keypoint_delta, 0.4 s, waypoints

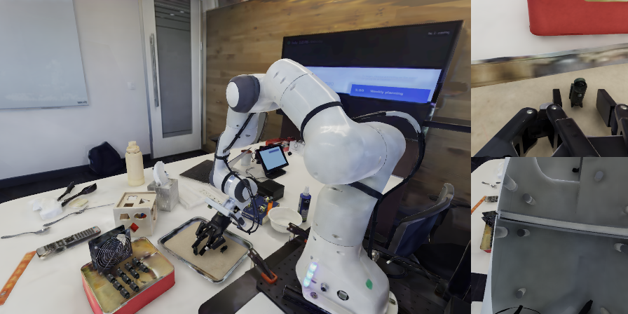R -107 641 700, -60 53 -60, -71 0 70, 41. Camera 664, 2 35 94, 100 -6 0

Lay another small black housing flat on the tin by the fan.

R500500499495498503502498497
